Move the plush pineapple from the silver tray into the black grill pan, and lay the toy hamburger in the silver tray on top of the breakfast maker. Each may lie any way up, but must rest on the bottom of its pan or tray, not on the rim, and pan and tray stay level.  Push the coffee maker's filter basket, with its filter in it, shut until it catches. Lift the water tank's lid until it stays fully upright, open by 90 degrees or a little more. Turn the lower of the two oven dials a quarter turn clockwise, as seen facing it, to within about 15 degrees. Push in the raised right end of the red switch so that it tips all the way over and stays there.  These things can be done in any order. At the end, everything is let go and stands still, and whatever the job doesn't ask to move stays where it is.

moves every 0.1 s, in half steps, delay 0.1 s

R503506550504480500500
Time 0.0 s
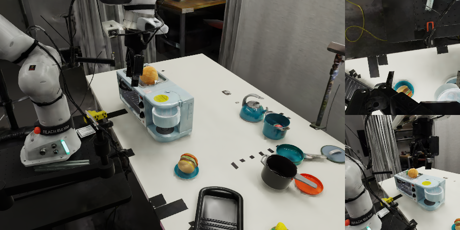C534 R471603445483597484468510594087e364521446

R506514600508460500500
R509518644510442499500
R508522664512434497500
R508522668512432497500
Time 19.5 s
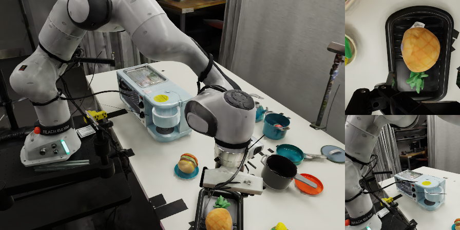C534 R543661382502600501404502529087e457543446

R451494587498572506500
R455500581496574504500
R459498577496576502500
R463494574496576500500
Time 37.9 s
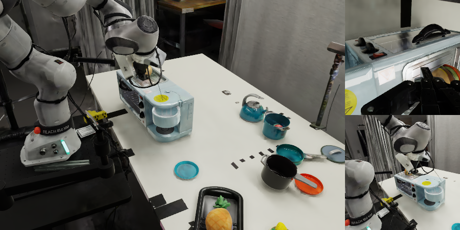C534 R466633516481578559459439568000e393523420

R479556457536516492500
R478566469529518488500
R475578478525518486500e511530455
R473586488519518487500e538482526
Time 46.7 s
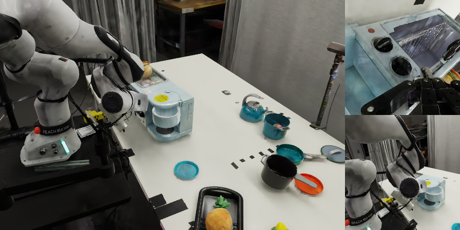C534 R463655508507550587434437542000e405529411

R504500504
R504502502
hold
hold
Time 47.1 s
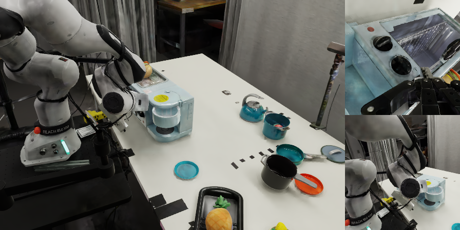C534 R464654509507549587433437541000e406528413

hold
hold
hold
hold
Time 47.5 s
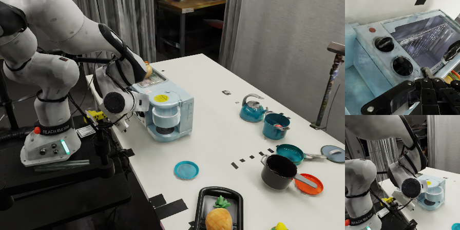C534 R464655508507549587433438541000e407527415

R500496502
R498496502
R498496502
R500496502
R500496502
R500496502
R498496502
hold
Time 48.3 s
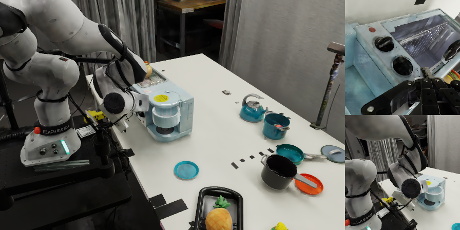C534 R464655508507549587433437540000e407527414

hold
hold
hold
R498502498
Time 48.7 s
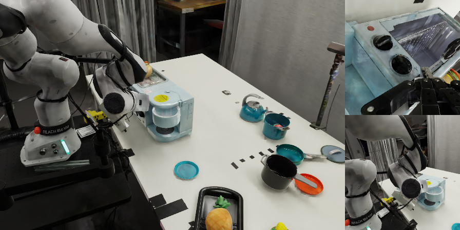C534 R464654509507548587433437540000e407528414

R502502500
R508504504
R514504505
R518504507
R522504507
R524504505e527494520
R526504504e528490524
R524504503
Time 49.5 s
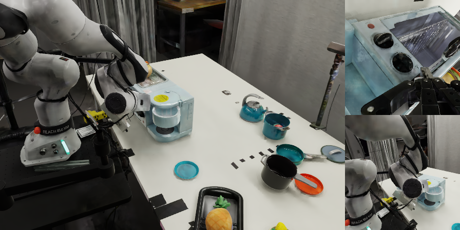C534 R466654509507548588434437540000e408528414

R520506501
R516506501
R516506501
R516506501
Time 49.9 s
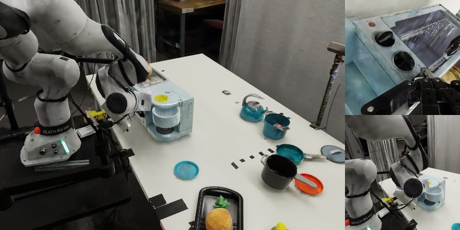C534 R466654509507548587434437540000e409528414

R516504501
R514504501
R512502501
R508502502
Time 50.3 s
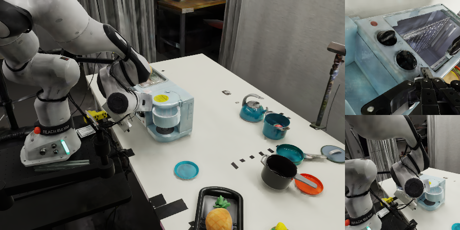C534 R468655509507549587434437541000e410527415

R504502502
hold
R502498502
R502496502
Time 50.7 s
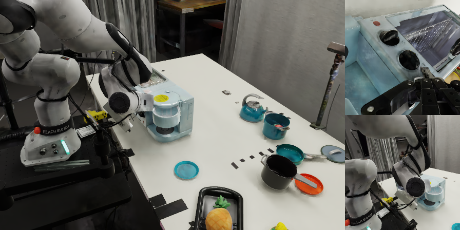C534 R468655509507549587433438541000e411526417

R502496504
R502496504
R489488479
R475480453
R481478425503504510500
R488486403499510520500
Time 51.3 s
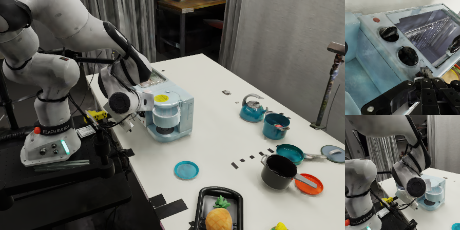C534 R469652506507548588433438539000e407525418

R494494402498512526500
R502500406496512530500
R512502409496510532500e504472560
R520504407496510536500e528474564
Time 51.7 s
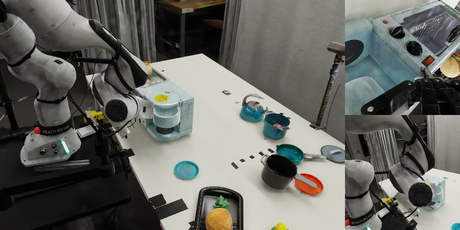C534 R471649492509546588443430542000e400522422

R513510423494506530500
R515514419492506531500
R517514421494506532500
R523512414494508534500
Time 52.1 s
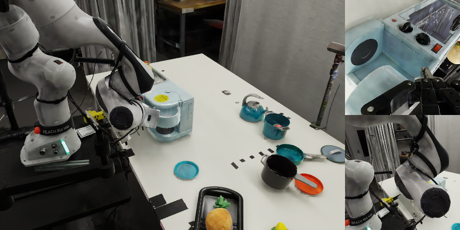C534 R477649481508547588454423545000e404520427

R516510431494506528500
R524510434495504522500
R532514436497502520500
R544516431499502520500
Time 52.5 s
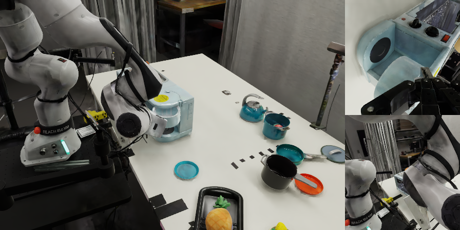C534 R482650470506550586463421548000e409521427

R537512450503504516500
R548514461505504512500
R554520467507502510500
R568526464504502508500
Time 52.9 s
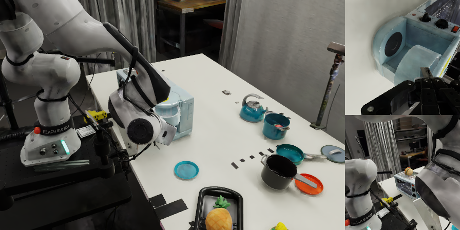C534 R490651462504551586466420549000e412525419

R557524474504502506500
R565530488504502506500e523570410
R572536502502502506500e533576416
R575538507502504506500
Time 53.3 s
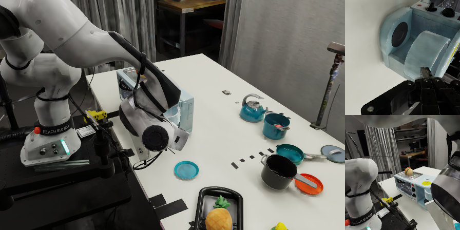C534 R499652459503550586466419548000e416532411

R583540519502504506500
R586542525502504506500
R576542523500504506500
R542536529
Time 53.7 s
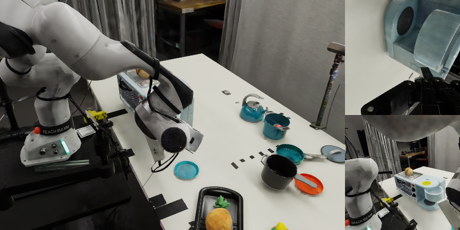C534 R511655463503550587467419548000e422538406

R510532531
R472528526e484518473
R447524521498504504500e467504478
R429518524
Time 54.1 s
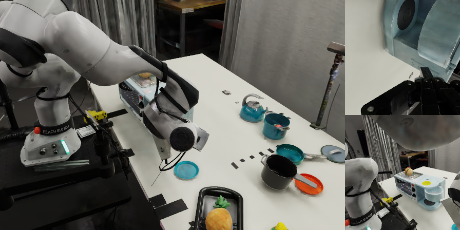C534 R512657468502549587467418547000e425541404

R417514523
R416512527
R414512531496504500500
R416510541494504500500
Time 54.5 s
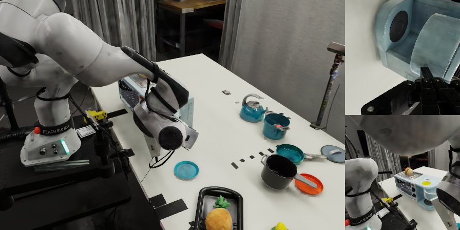C534 R503658473502547588468417545000e421540403

R422510543492504500500
R438510534492502500500e462480506
R446512529492502500500e468486504
R455510525492504500500
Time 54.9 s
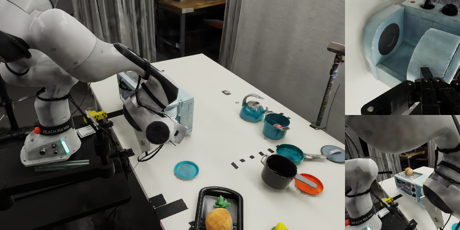C534 R495658479502547588468417545000e417538404

R461510522494504500500
R465510520494504498500
R469510518494504498500
R473508516494504498500
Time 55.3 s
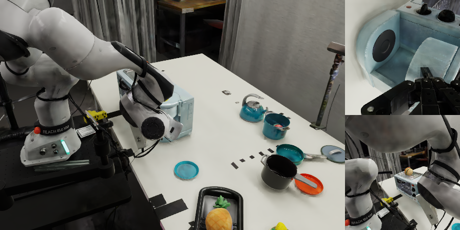C534 R492658483502548588469417546000e416537404

R475508514
R475508514
R475508514
R477506511
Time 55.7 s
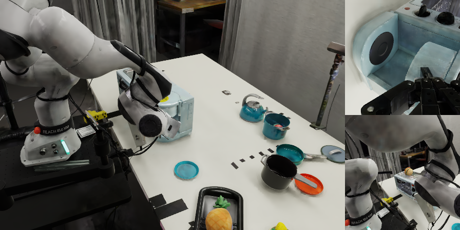C534 R491658485503548587469417547000e416537405

R479506511
R479504511
R481504511
R481504511
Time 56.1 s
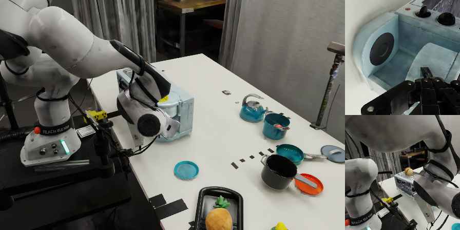C534 R490658485504549587469418547000e415537405

R481504511
R483502511
R485502511
R489500509
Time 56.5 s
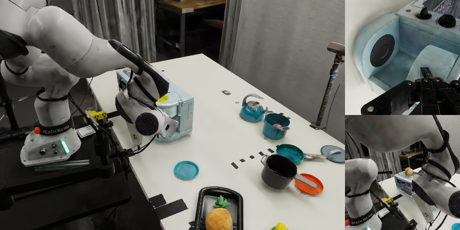C534 R489659485504550587469418549000e414536405

R491500509
R493500508
R493500508
R494498506
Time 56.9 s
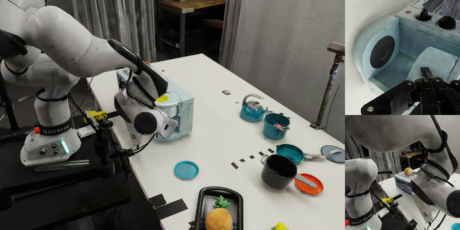C534 R489659486504550586469419549000e414536405

R494498506
R494498506
R505488484502496502500
R516480459502494504500
R541476447501484512500
R566480436497476518500
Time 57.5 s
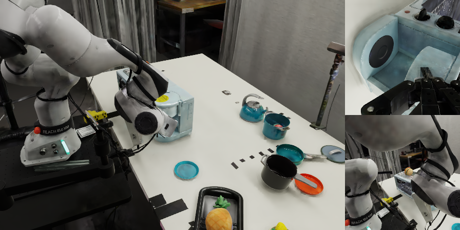C534 R489657484502549587468418547000e415536405

R568490440495478520500
R581498453493470524500
R586502463492464529500
R593506478494460532500
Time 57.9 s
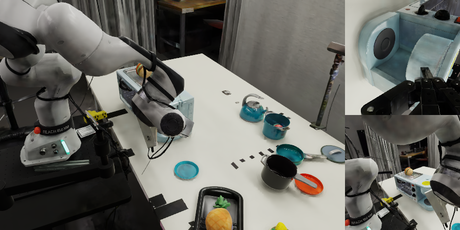C534 R499654479485550585468416544000e425539407

R596510492496458534500e638612490
R591516506496458536500
R587524515498458536500
R577528519496462534500
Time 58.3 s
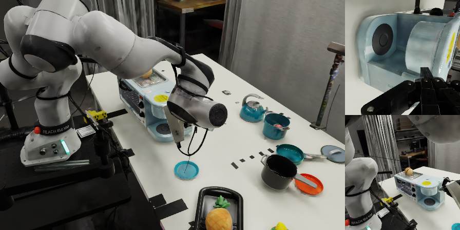C534 R510652483460548578470413538000e442549410

R567532518496466532500
R550532505494476526500
R534532496493484520500
R519528491493490516500e539564510
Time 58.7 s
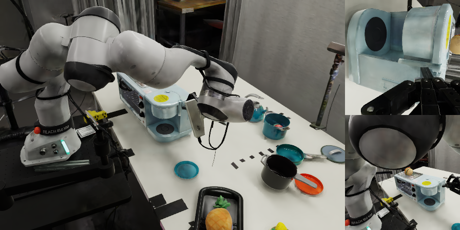C534 R517653491443542571473409533000e456562414

R507524488493496512500
R501520486491498511500
R497518488491498509500
R499516484490498507500
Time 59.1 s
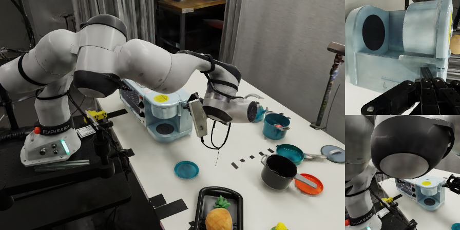C534 R517654493441540570475408532000e459566415

R497516486490498507500
R493518488490498507500
R490518493490500507500
R488518497490498507500
R488518497490498505500
R488518497490498505500
R488518497490498505500
R488518497490500507500
R488518497490500507500
R488518497490500507500
R488518497490500507500
R488518497490500505500
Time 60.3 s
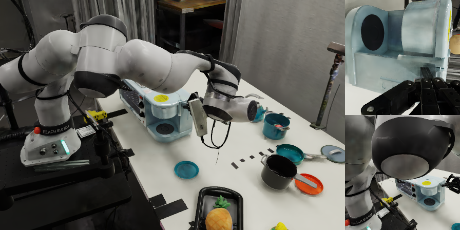C534 R517654494441541570475409532000e458566415

R488508497492498504500
R488496495492498504500
R490486495492500504500
R490476495492500506500
R490466497490500507500
R492458496490498507500
R496456496490498507500
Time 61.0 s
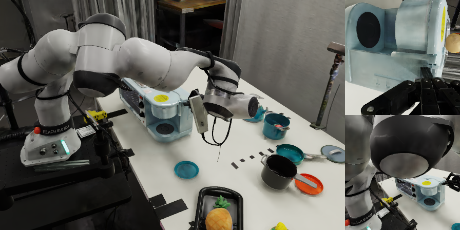C534 R518649495441541570474409532000e458565415

R502454502491500509500
R505458510493500508500
R505462518493498510500
R509470521495498510500
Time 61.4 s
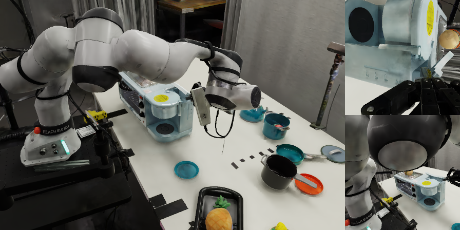C534 R521643497443543570473410534000e457562416

R511476523495496512500e521516519
R509482521495496512500e521520519
R507486520495494512500
R507492520497494512500
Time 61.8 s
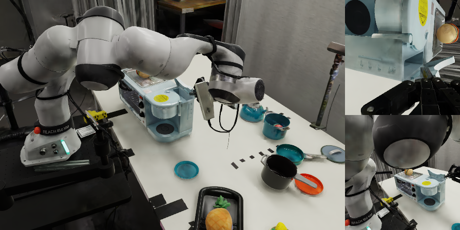C534 R524639499443544569473410535000e459562418

R511502517497496512500
R516510507497500510500
R524512495495502510500
R527512486495502508500
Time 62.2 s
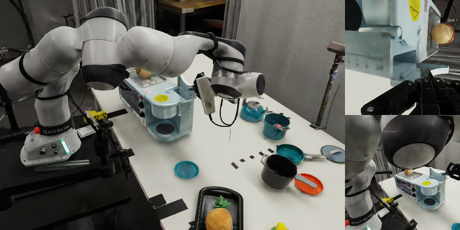C534 R524638505440542568474409533000e460564420

R529512484495502508500
R525514484495502508500
R519514483493502508500
R515516481493502508500
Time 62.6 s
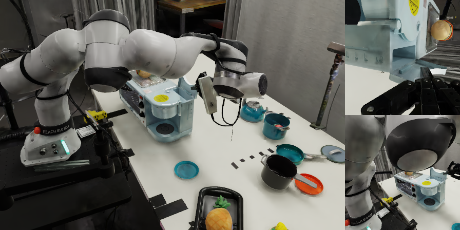C534 R526637505441541569474409532000e462565421

R511516479493500508500
R511514477492500506500
R511516477492500506500
R511516479492500504500
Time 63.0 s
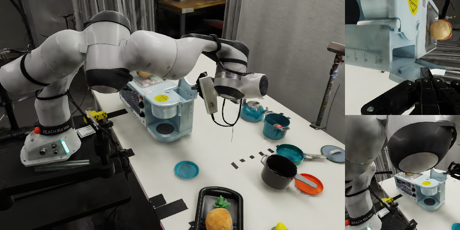C534 R526638505440541569476409533000e462566421

R509514483494500502500
R505508492
R502504496
hold
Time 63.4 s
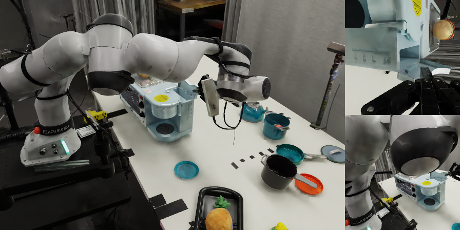C534 R527640503440541568478409535000e463568422

hold
R503496488
R509496475
R511490455
R511486443
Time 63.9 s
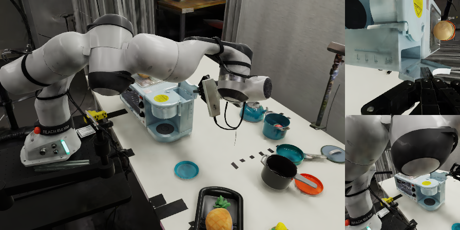C534 R528639500439542567477410536000e463568422

R508482439
R506480439
R503484452
R500488464
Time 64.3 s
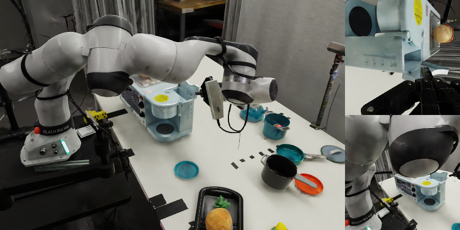C534 R530637492439542567478410537000e463568421

R497494480
R495496490
R496498496
R496498496
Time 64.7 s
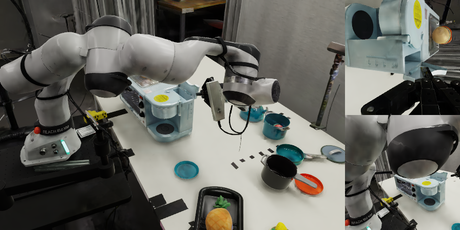C534 R530636490439542567478410537000e462568420

R496498496
R496498496
R496498496
R496498498
R496498500
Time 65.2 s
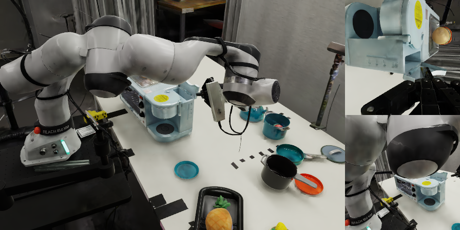C534 R530636489440542568477409536000e462568420

R496498502
R496498502
R496498502
hold
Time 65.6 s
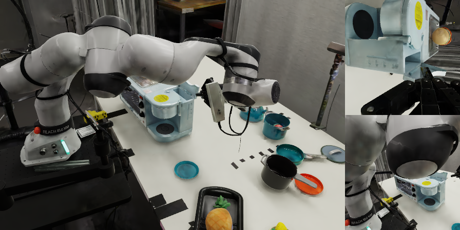C534 R529636489439542568477409535000e462568419

hold
hold
hold
hold
R505482484498502500540
